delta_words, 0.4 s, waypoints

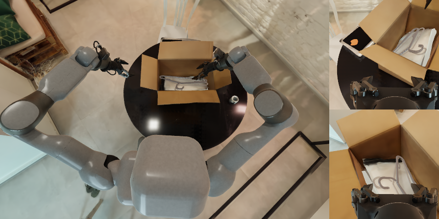R 191 915 526, -55 82 15, 41 11 91, 89. L -206 848 518, 53 79 31, 51 -1 -86, 89. Camera 1251, 0 95 30, 100 0 0

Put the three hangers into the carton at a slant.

R right 54 up 62 near 28 tipaway 7 ccw 5 tipleft 1 open 1 L right 0 tipaway 0 open 1
